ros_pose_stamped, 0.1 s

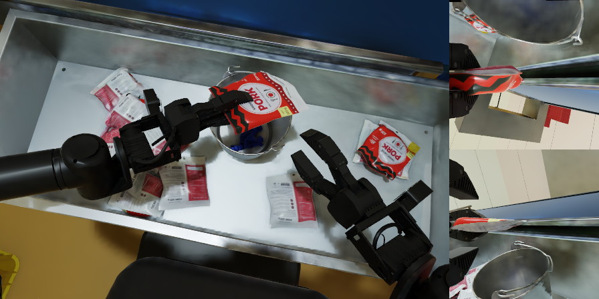R 351 -115 373, 70 67 -25, -34 0 -94, 68. L 429 8 339, 54 -81 -22, 35 -2 93, 21. Camera 159 3 991, 24 5 -97, 19 -98 0
right_pose: {position: {x: 0.3506, y: -0.1153, z: 0.3729}, orientation: {x: -0.687, y: 0.393, z: -0.172, w: 0.587}}
right_gripper: {position: 0.0683}
left_pose: {position: {x: 0.4287, y: 0.0080, z: 0.3394}, orientation: {x: 0.708, y: 0.331, z: 0.092, w: 0.618}}
left_gripper: {position: 0.0213}

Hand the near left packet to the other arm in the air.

right_pose: {position: {x: 0.3507, y: -0.1155, z: 0.3729}, orientation: {x: -0.687, y: 0.393, z: -0.172, w: 0.587}}
right_gripper: {position: 0.0674}
left_pose: {position: {x: 0.4300, y: 0.0019, z: 0.3434}, orientation: {x: 0.704, y: 0.329, z: 0.094, w: 0.623}}
left_gripper: {position: 0.0000}
